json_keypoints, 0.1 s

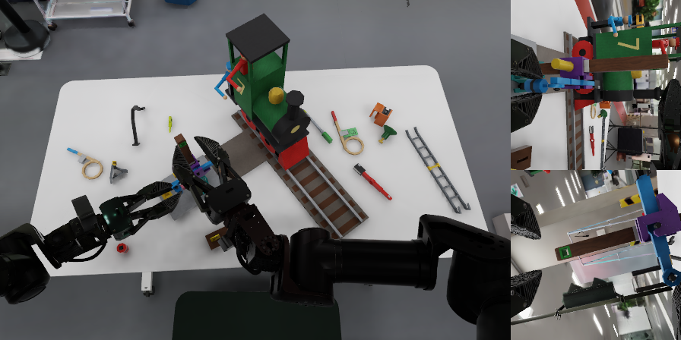R 458 128 282, 82 57 4, -56 79 25, 39. L 420 190 108, 54 -81 -24, -83 -55 -2, 17. Camera 161 -12 856, 39 1 -92, 0 -100 -1
{"right": {"points": [360.0, 59.5, 276.8, 474.9, 105.0, 274.7, 441.5, 151.5, 289.7]}, "left": {"points": [355.5, 286.5, 136.3, 404.9, 179.5, 107.1, 435.5, 199.7, 108.0]}}

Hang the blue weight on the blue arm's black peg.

{"right": {"points": [359.8, 59.7, 277.0, 475.1, 104.7, 274.7, 441.1, 152.1, 290.0]}, "left": {"points": [359.8, 287.4, 128.6, 413.2, 183.7, 98.8, 430.2, 194.2, 99.3]}}
